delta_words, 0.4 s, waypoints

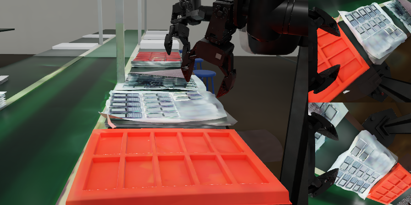R 104 218 1408, -11 90 -42, -72 -36 -59, 92. L 138 221 842, -12 91 40, 81 33 -49, 92. Camera 397, 0 29 96, 100 -1 0

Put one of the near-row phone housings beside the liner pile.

R right 19 down 10 near 34 tipaway 11 ccw 23 tipleft 2 L right 2 down 9 away 52 tipnear 11 cw 22 tipleft 2
